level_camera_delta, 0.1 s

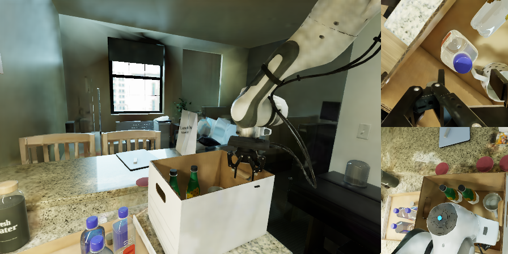R 221 323 670, 0 100 -1, -93 0 36, 61. Camera 549, 1 19 98, 100 -4 0

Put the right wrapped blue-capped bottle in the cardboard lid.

R500526501500500499499
